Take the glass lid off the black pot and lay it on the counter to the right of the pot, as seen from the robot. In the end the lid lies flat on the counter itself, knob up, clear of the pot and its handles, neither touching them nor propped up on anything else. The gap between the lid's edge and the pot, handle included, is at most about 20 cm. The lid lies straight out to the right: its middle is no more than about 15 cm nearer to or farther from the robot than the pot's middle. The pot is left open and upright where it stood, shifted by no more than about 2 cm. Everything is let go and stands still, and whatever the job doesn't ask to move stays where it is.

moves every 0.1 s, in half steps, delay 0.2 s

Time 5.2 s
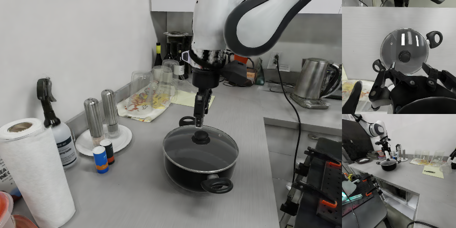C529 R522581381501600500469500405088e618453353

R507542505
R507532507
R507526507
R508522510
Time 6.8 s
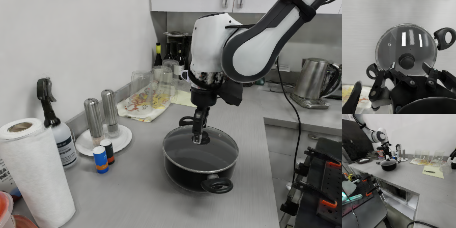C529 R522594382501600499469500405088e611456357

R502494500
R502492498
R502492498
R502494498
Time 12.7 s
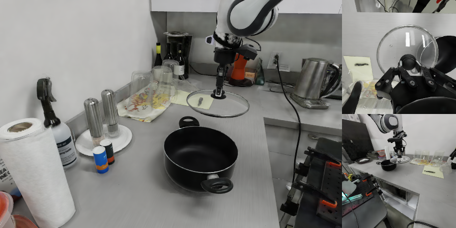C529 R546576433499600501469500405046e624453364

R540594627
R531626609
R512656577
R500674553
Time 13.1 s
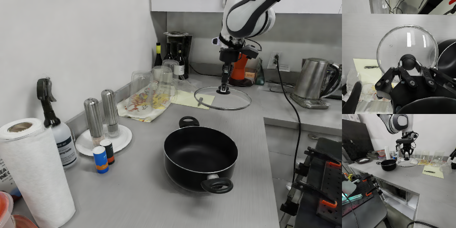C529 R556582453500600499469499405046e621458373

R492662533
R490644523
R489608518
R489578516
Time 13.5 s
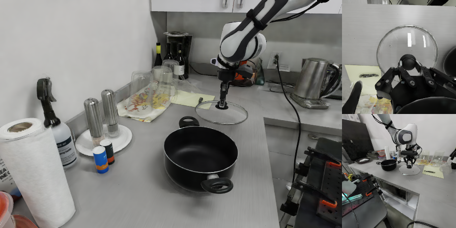C529 R558604460501600498469498405046e613468384

R489552514
R492536511
R492524509
R495516507
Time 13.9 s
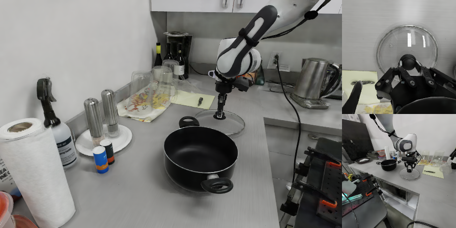C529 R558616461501600498469499405046e609475389

R497512508
R497510506
R497510506
R499510504
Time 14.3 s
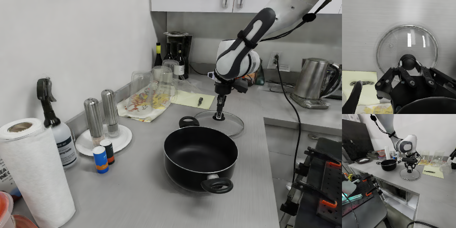C529 R557618461501600498469499405046e608476390

R500508502
R502504500
R503504496
R503504496
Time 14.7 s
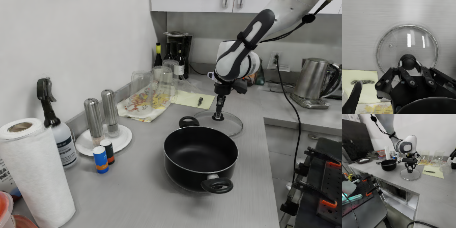C529 R556618462500600500469500405046e608477390

R503504496
R503504496
R503504496
R505504497
R505504497
R503504496
R503502496500500498540
R505502497500500498540
R503500496500500498540
R502498498500500498534
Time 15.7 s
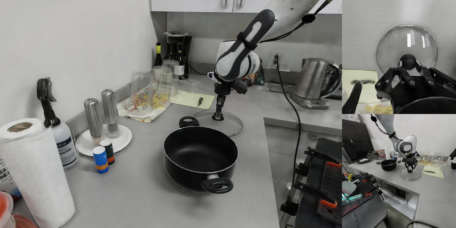C529 R556618462500600500469500405050e608477390

R500472500500500500524
R500448502500500500514
R500406502500500500505
R502370498
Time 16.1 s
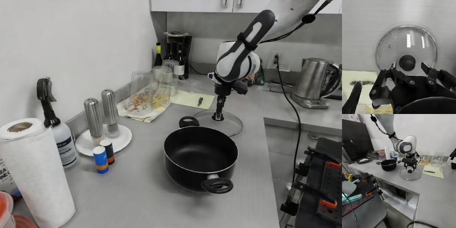C529 R556618462500600500469500405088e609475390

R507354493
R510354488
R515394484
R515436482
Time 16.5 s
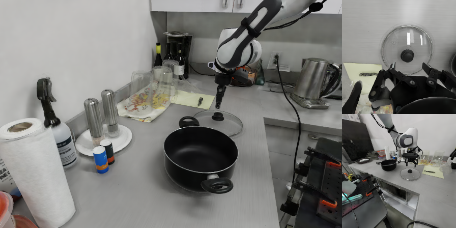C529 R555604464498600501469500405088e611470386

R517472483497500493500
R517490487497500493500
R514494490497500493500
R512492492499500494500
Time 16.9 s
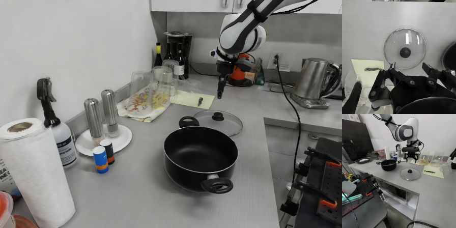C529 R555595463497600501469500405088e615465382

R509490496
R507488497
R504490499
R502492500
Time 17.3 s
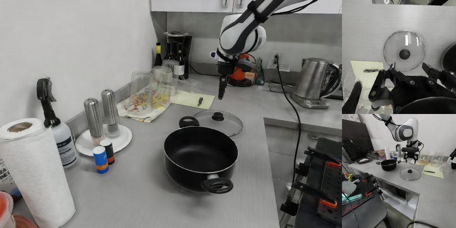C529 R556595462499600500470500405088e615465382

hold
hold
hold
R500504498
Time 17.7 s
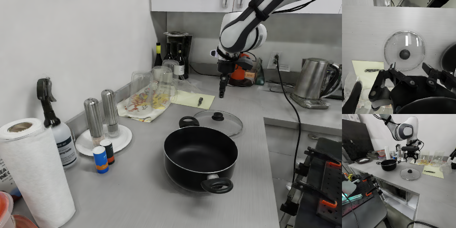C529 R557593462500600500470500405088e615464381

hold
hold
hold
hold
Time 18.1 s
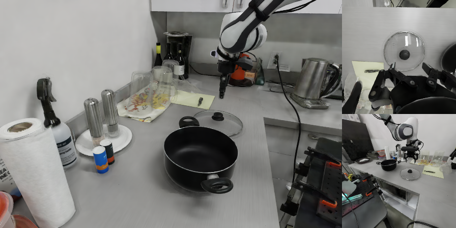C529 R557594461500600500469500405088e615464381

hold
hold
hold
hold
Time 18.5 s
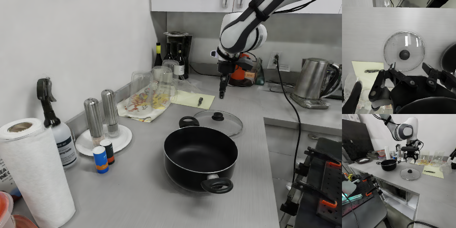C529 R557594461500600500469500405088e615464381

hold
hold
hold
hold
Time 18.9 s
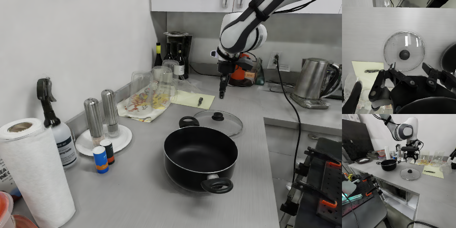C529 R557594461501600500469500405088e615464381

hold
hold
hold
hold
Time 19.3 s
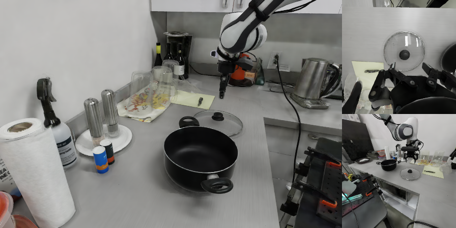C529 R557594461501600500469500405088e615464381

done
